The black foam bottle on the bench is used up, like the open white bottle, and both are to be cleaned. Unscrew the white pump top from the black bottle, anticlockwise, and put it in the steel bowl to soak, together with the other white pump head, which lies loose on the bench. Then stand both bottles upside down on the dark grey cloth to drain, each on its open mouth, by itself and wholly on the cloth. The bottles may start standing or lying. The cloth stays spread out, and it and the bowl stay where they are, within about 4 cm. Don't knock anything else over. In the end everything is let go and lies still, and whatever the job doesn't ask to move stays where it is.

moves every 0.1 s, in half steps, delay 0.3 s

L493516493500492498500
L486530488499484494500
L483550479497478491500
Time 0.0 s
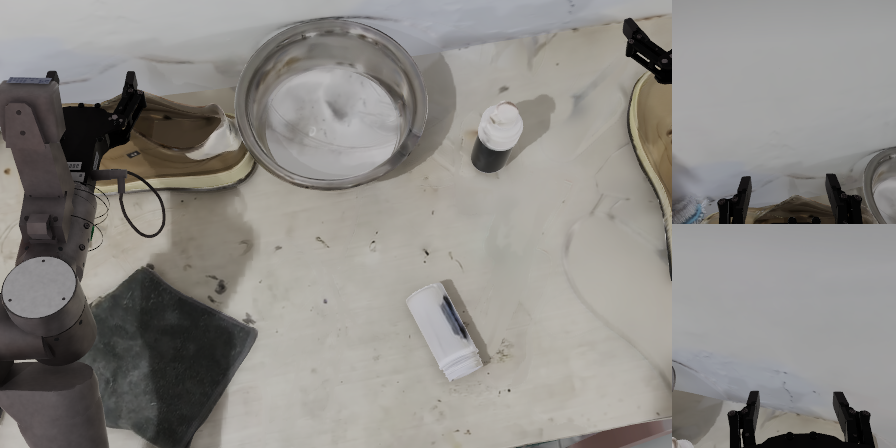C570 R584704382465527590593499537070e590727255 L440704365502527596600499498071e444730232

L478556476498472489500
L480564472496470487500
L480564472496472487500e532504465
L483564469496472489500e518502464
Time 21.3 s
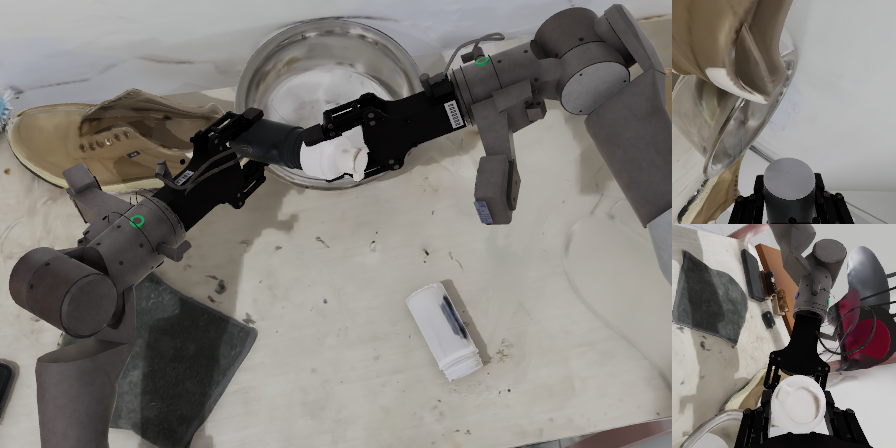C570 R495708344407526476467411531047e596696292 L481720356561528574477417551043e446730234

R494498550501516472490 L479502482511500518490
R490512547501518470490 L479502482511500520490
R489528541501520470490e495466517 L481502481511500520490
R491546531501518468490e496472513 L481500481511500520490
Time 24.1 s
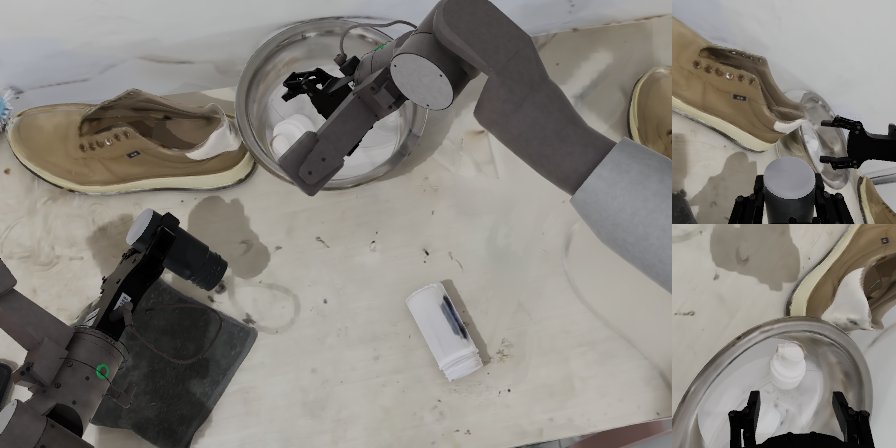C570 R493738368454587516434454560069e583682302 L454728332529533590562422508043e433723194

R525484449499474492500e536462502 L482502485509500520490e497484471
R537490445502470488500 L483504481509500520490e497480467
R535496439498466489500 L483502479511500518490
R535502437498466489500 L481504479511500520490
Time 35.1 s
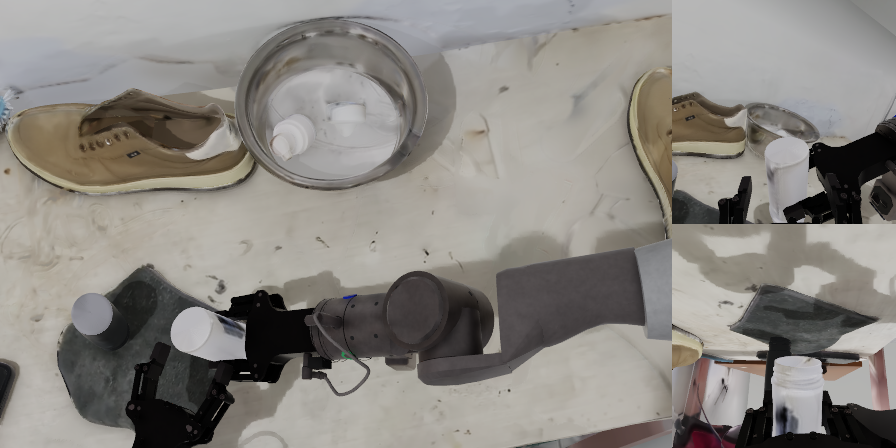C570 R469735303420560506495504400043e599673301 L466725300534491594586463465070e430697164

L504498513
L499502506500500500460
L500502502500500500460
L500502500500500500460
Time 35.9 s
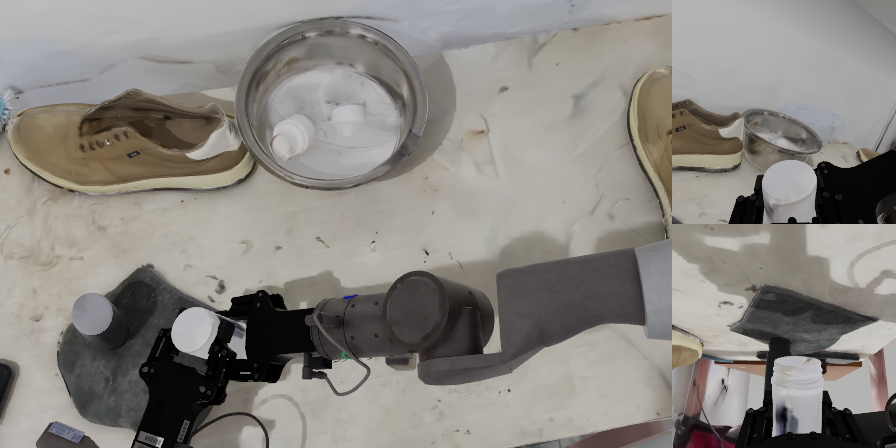C570 R469735303420560506495504400043e599673301 L468724307534490594586463465042e431704169

R514490498500500500528 L500500498
R531476497500500500524 L488508496499500508490
R544466493500500500506 L479514494500498514490
R543464497 L465524490498496524490
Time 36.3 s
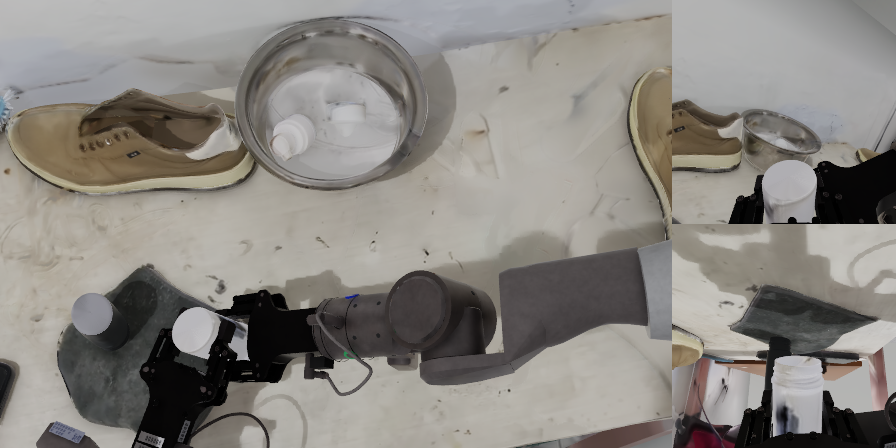C570 R470735303420560507495504400054e600672300 L468723307534490594586463465042e431704169

R535466496 L454534486497496532490
R519478497 L469522491496498522490
R509484497 L477522494496496522490
R507484495 L477526492497496528490
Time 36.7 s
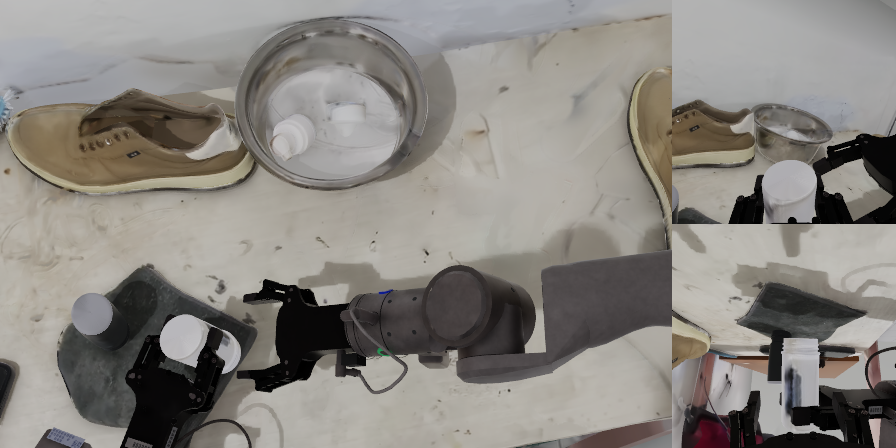C570 R478729303420560507494504400069e608668297 L464727306534495594591474466042e429702168

R505486497 L483518495499498518490
R503486496 L492518499498498514490
R505482495 L496520499497498520490
R505480497 L498520500498498514490
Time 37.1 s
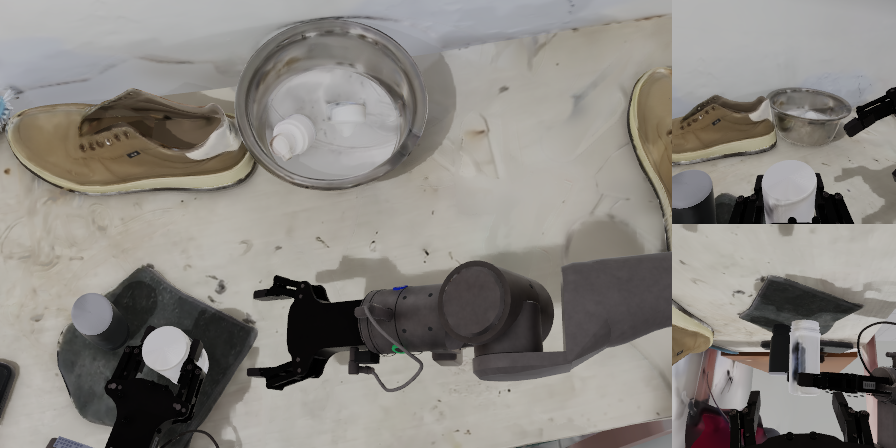C570 R480725303420560507494504400069e611666296 L459731304532502595594490469042e428699167

R505480497 L498516500
R503488496 L498512502
R503490496 L500510502
R505488497 L500510500
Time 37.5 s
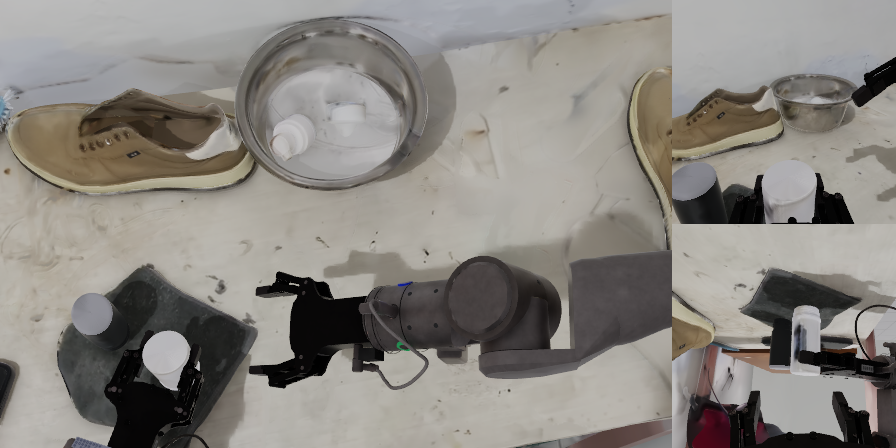C570 R481722302420560507494504400069e612665295 L458735304530507595595499470042e428699167

R505486497 L500512500
R505486497 L500512502
R503486496 L500512502
R501492496 L498510500
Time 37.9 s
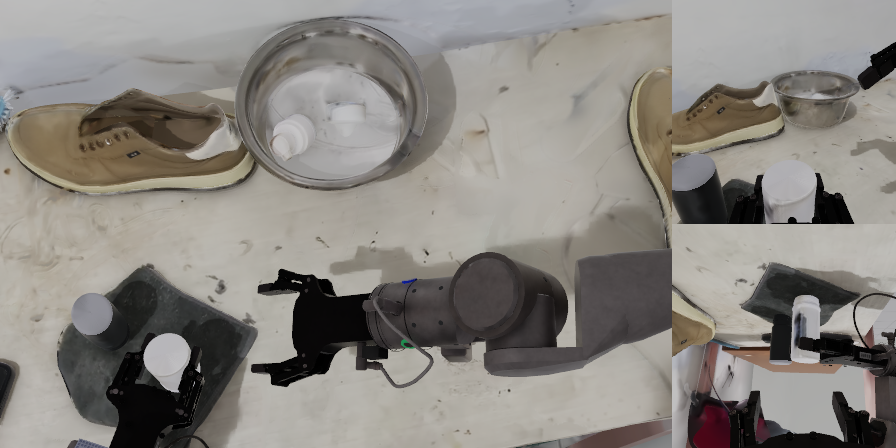C570 R481719302420560507494504400069e613664295 L458738304530507595595499470042e429700167

R501498496 L498510500
L498510498
L498510498
L498508498
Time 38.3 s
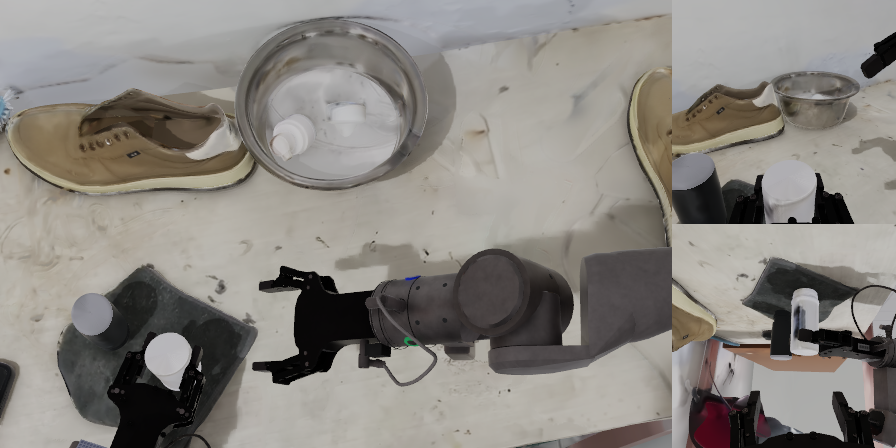C570 R482717302420560507494504400069e613663294 L458738304530506595595499470042e429701168

L498508498
L498508500
L498508500
L500508498
L500508498498500502529
L498506498498500502529
L498504500500500500524
L500492502502500500507
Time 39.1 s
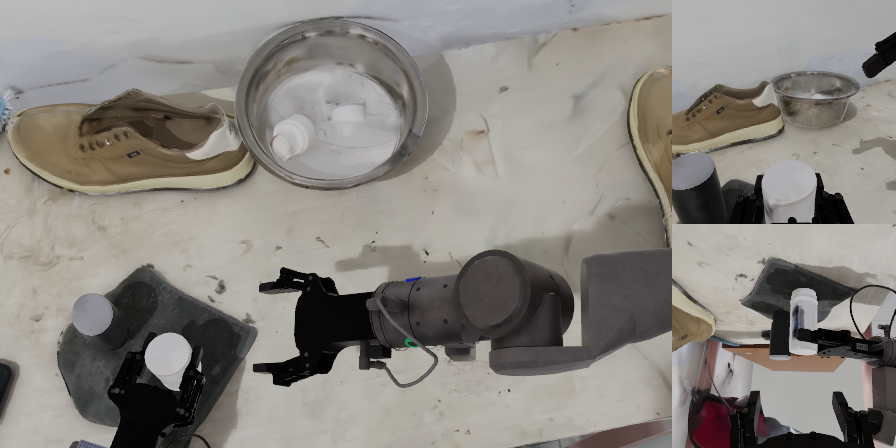C570 R482717302420560507494504400069e613663294 L458739304530506595595500470044e429701168

L499492494
L496492485
L488494465
L484492451
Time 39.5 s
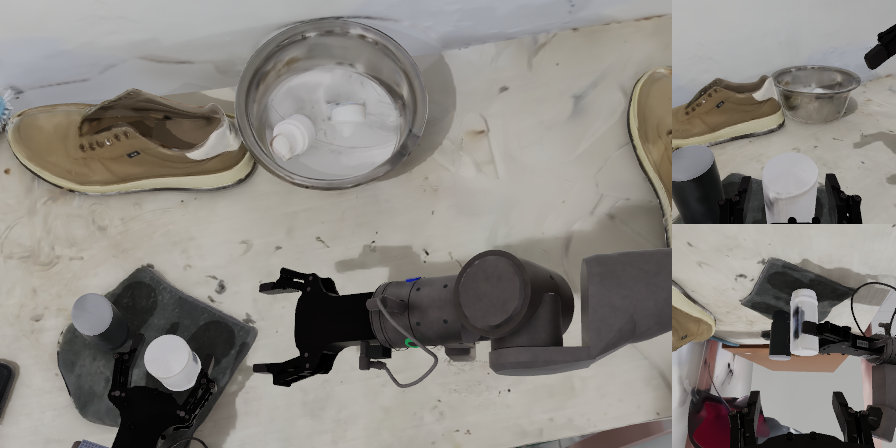C570 R482717302420560507494504400069e613663294 L458740303530508595595500470070e429700167

L485480445
L485466447
L487452457
L489448466
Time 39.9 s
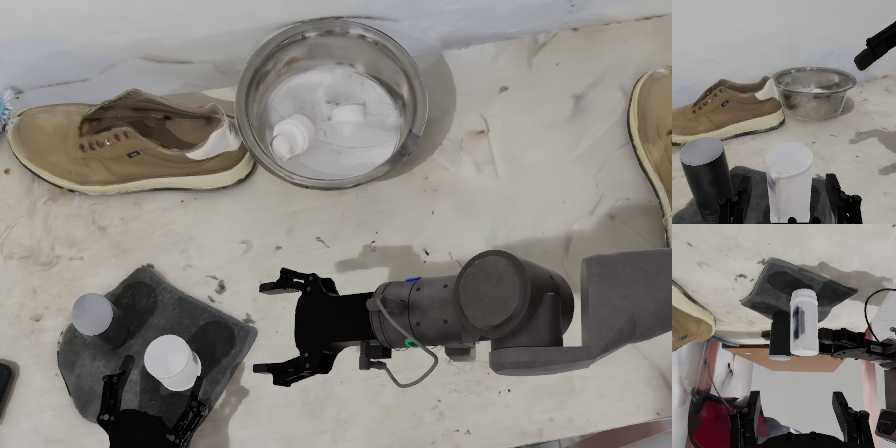C570 R482717302420560507494504400069e613663294 L455738296530507595595500470070e428693163

L497466481
L501488494
hold
hold
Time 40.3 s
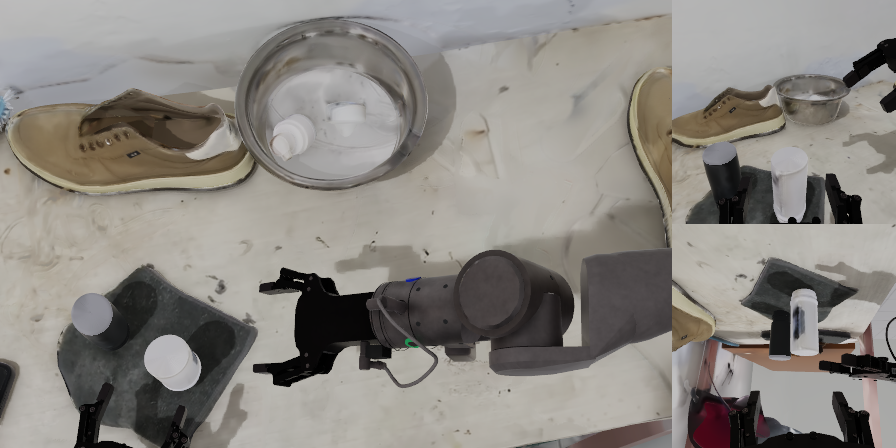C570 R482717302420560507494504400069e613663294 L453729288530507595595500470070e428681158

hold
hold
hold
hold
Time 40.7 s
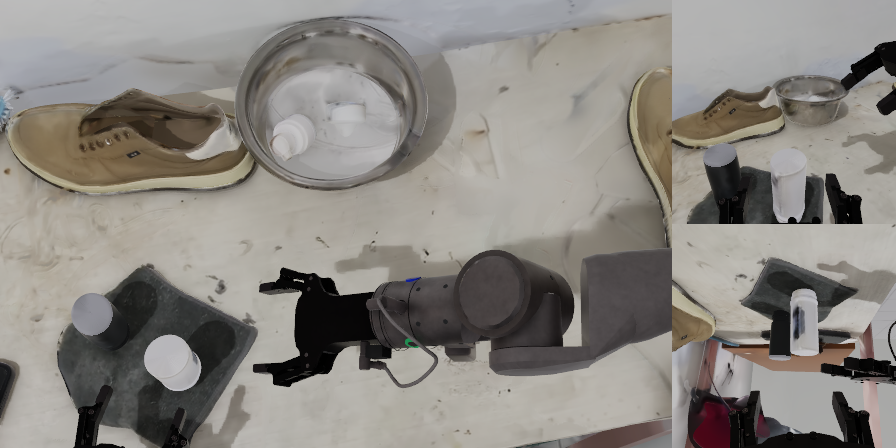C570 R482717302420560507494504400069e613663294 L453729288530507595595500470070e428680157

hold
hold
hold
hold
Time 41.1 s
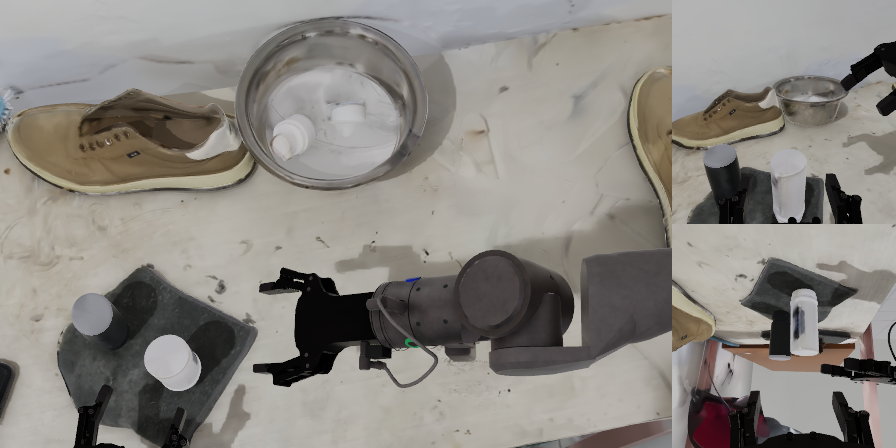C570 R482717302420560507494504400069e613663294 L453728288530507595595500470070e428679157

hold
hold
hold
hold
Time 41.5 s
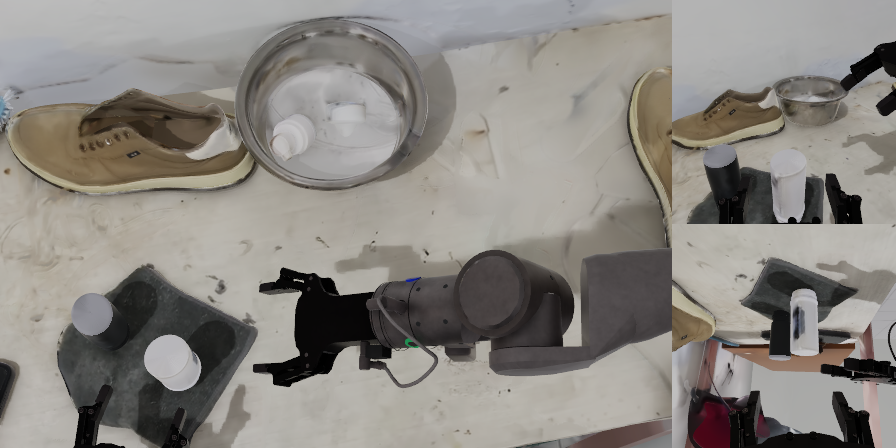C570 R482717302420560507494504400069e613663294 L453728288530507595595500470070e428679157

hold
hold
hold
hold
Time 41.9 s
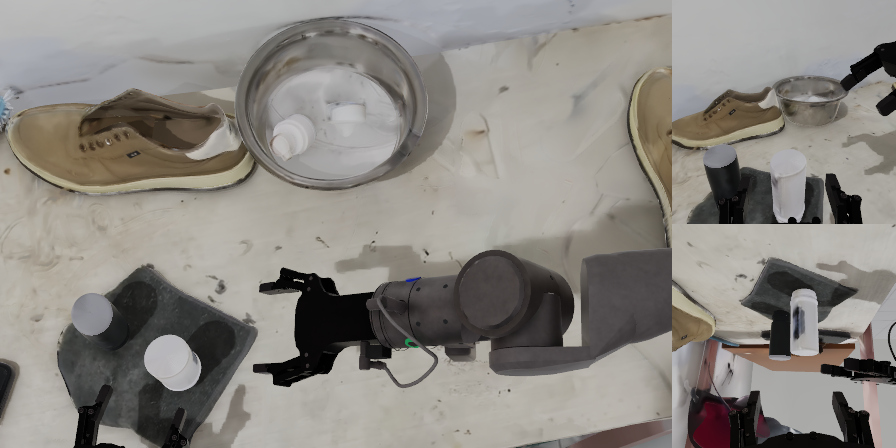C570 R482717302420560507494504400069e613663294 L453728288530507595595500470070e428679157

done
